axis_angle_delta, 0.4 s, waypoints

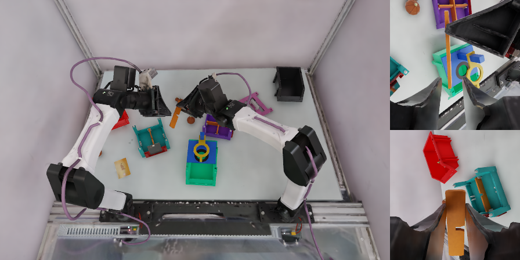R 359 87 227, 62 61 -50, -10 -57 -82, 23. L 306 143 262, 42 -63 -65, -30 -78 56, 25. Camera -174 13 968, 50 3 -87, 1 -100 -3

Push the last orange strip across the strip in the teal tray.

right rotation: 0.44 -0.73 0.52 0.8; gripper: 0.0
left position: 0.6 -1.3 -2.5; rotation: -0.13 0.01 0.99 1.2; gripper: 2.6
